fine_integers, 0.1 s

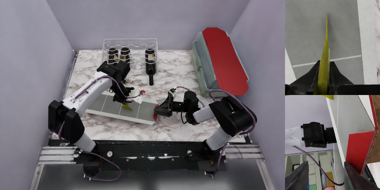R 213 -42 102, 19 97 -16, -1 -16 -99, 38. L 241 128 149, -17 -40 -90, -93 37 1, 7. Camera -110 43 852, 49 -1 -87, -1 -100 0
21313,-4158,10179,-17285,1540,-1560,3773,24103,12783,14858,15460,-22695,3344,723

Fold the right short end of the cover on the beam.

22797,-6814,10095,-17160,1440,-1530,3802,24661,12605,14736,15461,-22787,3530,0
